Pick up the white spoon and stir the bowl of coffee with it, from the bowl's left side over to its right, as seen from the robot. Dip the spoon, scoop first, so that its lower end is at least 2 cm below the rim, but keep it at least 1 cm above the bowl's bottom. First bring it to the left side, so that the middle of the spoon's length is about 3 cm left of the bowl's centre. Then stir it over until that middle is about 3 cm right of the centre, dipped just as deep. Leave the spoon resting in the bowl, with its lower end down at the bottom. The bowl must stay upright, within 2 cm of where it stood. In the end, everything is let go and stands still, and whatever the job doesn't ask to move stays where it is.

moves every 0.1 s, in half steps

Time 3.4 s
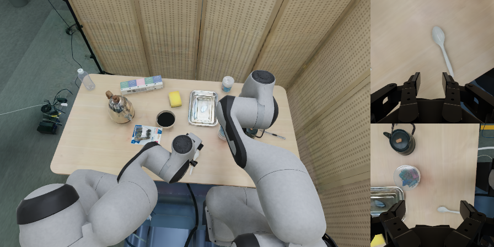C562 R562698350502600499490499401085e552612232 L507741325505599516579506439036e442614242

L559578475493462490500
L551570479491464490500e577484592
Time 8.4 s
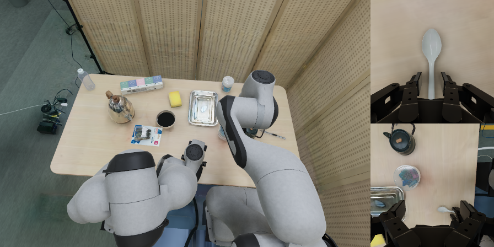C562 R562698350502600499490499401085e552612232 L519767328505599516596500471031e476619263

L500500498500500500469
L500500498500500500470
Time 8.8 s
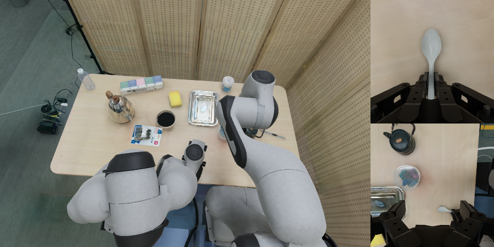C562 R562698350502600499490499401085e552612232 L519767328505599516596500470009e476619263

L500500498500498500491
L498500498500498500491
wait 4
L498488500
L498476500
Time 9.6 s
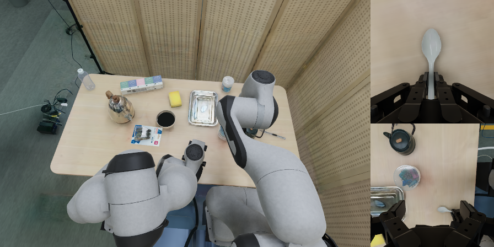C562 R562698350502600499490499401085e552612232 L519767328505599516596500471009e475619263

L498464500490496501491
L498456498482494501491
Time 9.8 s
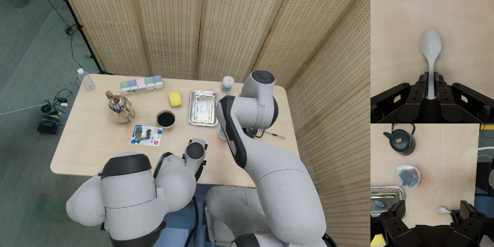C562 R562698350502600499490499401085e552612232 L519764329504599515596500472009e473618261

L492444502468490500491
L488434509456488498491
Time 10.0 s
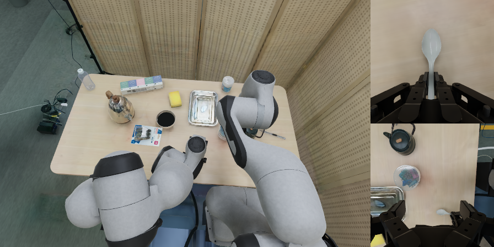C562 R562698350502600499490499401085e552612232 L518761330502600509597500475009e470616262

L483430521448484497491
L484428531446484495491
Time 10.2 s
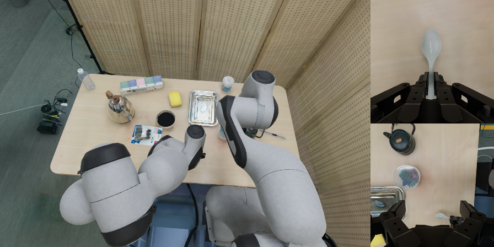C562 R562698350502600499490499401085e552612232 L516757331501600500597499478009e466613265

L478430543446482493491
L473434554448482495491
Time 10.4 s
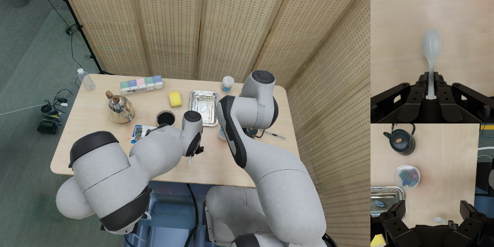C562 R562698350502600499490499401085e552612232 L513751335503598483599495485009e462610273

L467440564450484495491e481492593
L464444574454488497491e509504582
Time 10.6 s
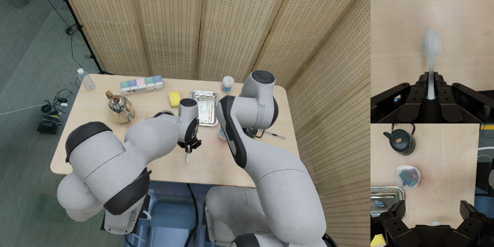C562 R562698350502600499490499401085e552612232 L510746339505595470599492492009e460610280

L470456568466494496491
L466462570470494498491
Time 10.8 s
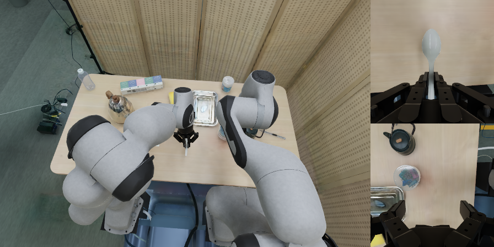C562 R562698350502600499490499401085e552612232 L509743343508592462599490496009e461610284

L460468570470496502491
L458476568472496504491
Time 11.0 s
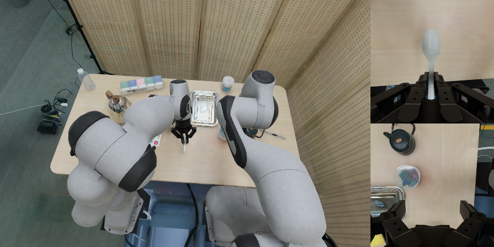C562 R562698350502600499490499401085e552612232 L506739347511588454599488500009e461611288

L452484579472496506491
L451490585472496506491
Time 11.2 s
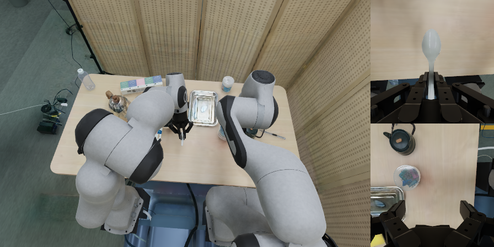C562 R562698350502600499490499401085e552612232 L502735353513583445599487504009e466613293

L453496585472496508491
L451502589470496508491
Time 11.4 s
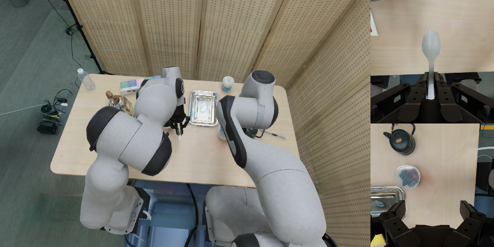C562 R562698350502600499490499401085e552612232 L498733358514578439599488507009e470617298

L449504591470494506491
L449506591470494506491
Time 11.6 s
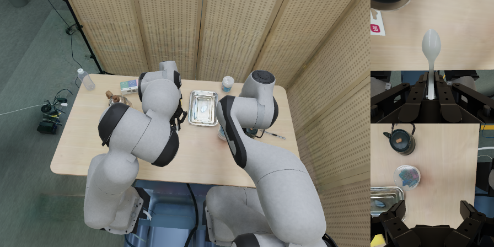C562 R562698350502600499490499401085e552612232 L496732362515575435599489510009e474620303

L447506593468494504491e551606623
L447506595466494502491e533612632
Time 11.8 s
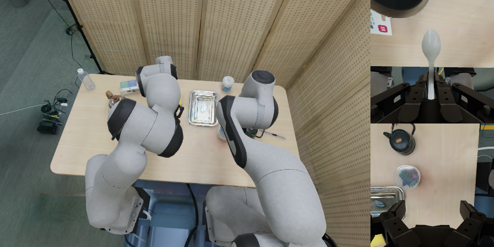C562 R562698350502600499490499401085e552612232 L491730369517568428598491515009e477627312

L447506595466496502491
L445512597466496502491
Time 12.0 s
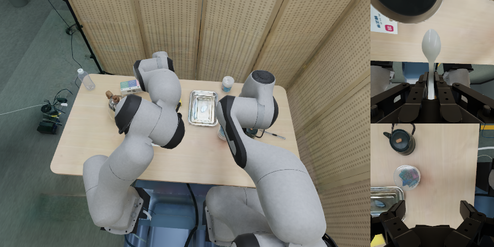C562 R562698350502600499490499401085e552612232 L487729375519561423598493518009e478634321

L447512593466496502491
L451512587468496502491
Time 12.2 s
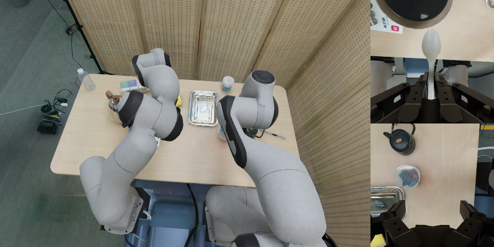C562 R562698350502600499490499401085e552612232 L484729379520556420598494520009e477639327

L462514568476498501491
L469512560480496503491
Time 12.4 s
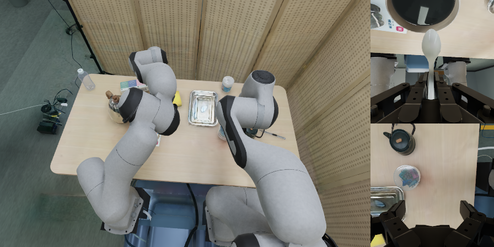C562 R562698350502600499490499401085e552612232 L480729385522549416597495522009e474647336

L477510551482496503491
L480506545482496503491
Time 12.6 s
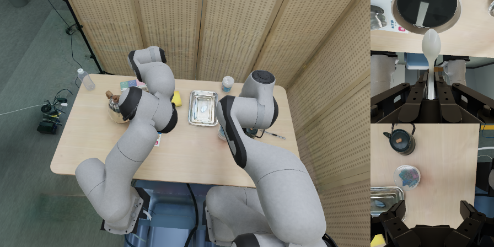C562 R562698350502600499490499401085e552612232 L479729387522546414597496523009e472651340

L480506543484496503491
L480508539486496503491
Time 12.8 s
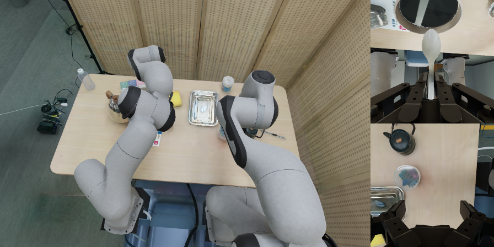C562 R562698350502600499490499401085e552612232 L478729389523543413597497524009e470654343

L480508537488496503491
L480508533490496503491
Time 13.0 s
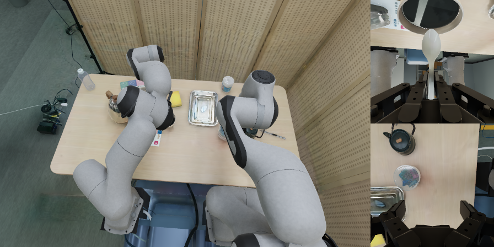C562 R562698350502600499490499401085e552612232 L477729391523541412597498525009e468657346

L482508531490496503491e470554536
L482506531490496503491e470554534
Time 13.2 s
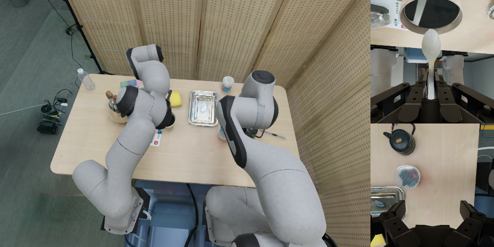C562 R562698350502600499490499401085e552612232 L477729392524539411597498525009e467658347

L483508527492498502491
L483510521496498504491
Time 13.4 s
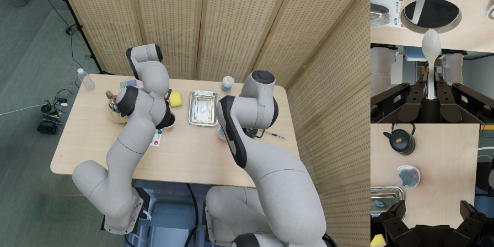C562 R562698350502600499490499401085e552612232 L476729394525537410597498526009e465661349

L485510517
L487508515
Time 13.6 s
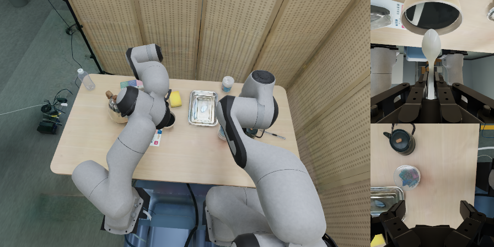C562 R562698350502600499490499401085e552612232 L476729394524537410597498526009e465662349

L487504513
L487504513
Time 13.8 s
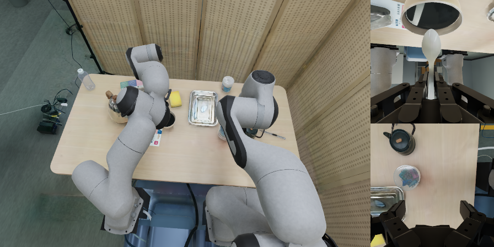C562 R562698350502600499490499401085e552612232 L476729394524537410597499526009e465662349

L489506511
L490506509
